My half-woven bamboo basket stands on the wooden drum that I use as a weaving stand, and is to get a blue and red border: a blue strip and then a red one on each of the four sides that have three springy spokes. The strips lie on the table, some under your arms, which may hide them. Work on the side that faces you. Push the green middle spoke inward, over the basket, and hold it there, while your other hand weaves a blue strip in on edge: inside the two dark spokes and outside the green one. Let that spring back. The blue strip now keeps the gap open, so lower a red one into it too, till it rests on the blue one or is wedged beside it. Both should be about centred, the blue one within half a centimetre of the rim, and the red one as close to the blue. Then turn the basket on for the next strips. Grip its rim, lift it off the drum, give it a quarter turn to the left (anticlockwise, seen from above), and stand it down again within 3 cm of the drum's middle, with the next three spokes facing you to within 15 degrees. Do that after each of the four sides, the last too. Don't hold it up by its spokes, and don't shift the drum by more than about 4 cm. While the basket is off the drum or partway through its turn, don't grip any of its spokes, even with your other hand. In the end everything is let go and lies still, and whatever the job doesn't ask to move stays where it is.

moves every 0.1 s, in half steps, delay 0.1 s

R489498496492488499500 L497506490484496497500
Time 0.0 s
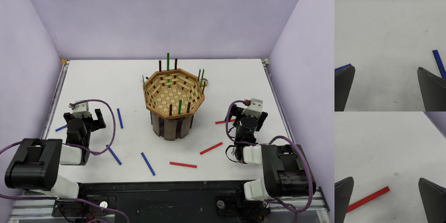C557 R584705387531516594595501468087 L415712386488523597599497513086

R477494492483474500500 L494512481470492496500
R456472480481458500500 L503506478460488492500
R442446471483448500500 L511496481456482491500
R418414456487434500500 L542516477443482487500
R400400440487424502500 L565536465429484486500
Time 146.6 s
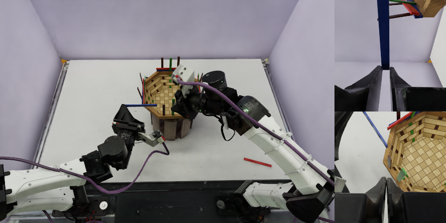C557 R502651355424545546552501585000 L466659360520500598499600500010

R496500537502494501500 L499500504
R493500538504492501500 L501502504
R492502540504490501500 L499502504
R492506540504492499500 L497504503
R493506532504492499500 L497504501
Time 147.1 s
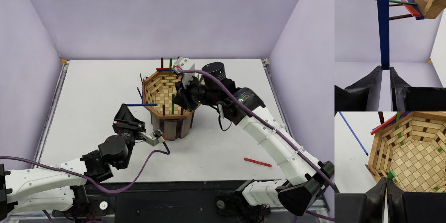C557 R503652364425546547554502584000 L466659360520500598499600500010

R494506523504492499500
R494502511504492501500 L510500501500498500491
R495498502504492501500 L523498502501496498491
R495496496504494501500 L537498498
R494496494503494499500 L542494494
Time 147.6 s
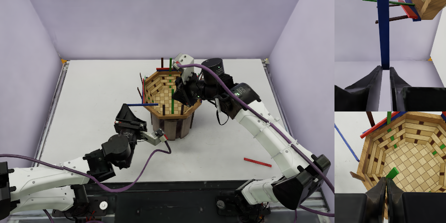C557 R502654368425546547554502584000 L468660361518501598497600499010

R494496494503494499500 L546488489503500492491
R494496492503494499500 L546484491503500491491
R495500490503494499500 L546484495503502491491
R497504490 L546488501503502491491
R497504490 L544490507503502492491
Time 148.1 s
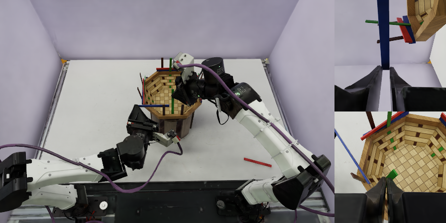C557 R502653369424545548554501584000 L477660360518502598496600499010

R498504489 L543490511503500492491
R500504489 L544488507503500492491
R501504492 L545488505503500492491
R499504491 L545494499505500493491
R499504491 L545500492505500493491
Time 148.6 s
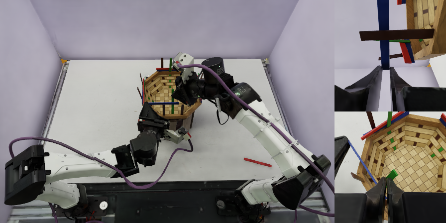C557 R502653368424545547553500585000 L486660363517502598496600499010

R501504492 L541516487503500497491
R501504492 L536526483502502501491
R501504492 L529524483
R501504492 L522520484502502501491
R500506494 L514510490
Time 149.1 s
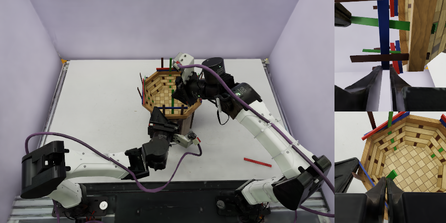C557 R502652368424544547553500585000 L493665361518502598494600499010

R499508497 L507502492
R500508500 L502496494
R500506500 L502494494
R500504500 L502496494
R500504500 L502496494
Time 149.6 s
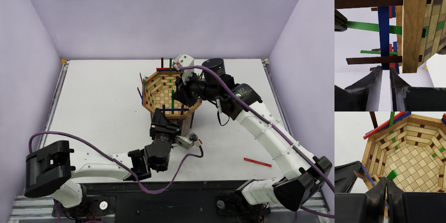C557 R502653367424545547552500585000 L494666361518502598494600499010

L502498494
hold
hold
hold
L497504501
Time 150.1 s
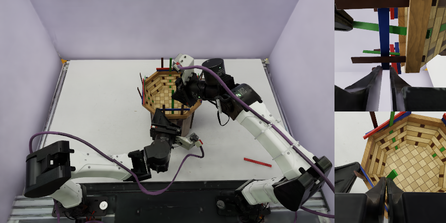C557 R502653367424545547552500585000 L495665360518501598496600500010

L497506501
L497506501
L498506499
L498504499
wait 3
L499508497
L498514495
L498520493
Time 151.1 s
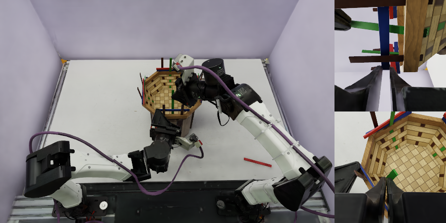C557 R502653367424545547552500585000 L494666360518501598494600500010

L501520492
L504510495501500498514
L503502497501500498507
L500498500501498498506
L496502501498496499500
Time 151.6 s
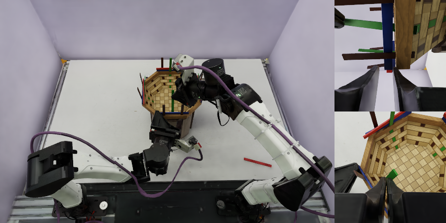C557 R502653367424545547552500585000 L494668359519501598495600500018

L501508484496500501500
L509512467496504501500
R503500484498502499500 L514520458487518502500
R507496467496506499500 L512524460479530505500
R510486448494506498500 L502520465468546506500
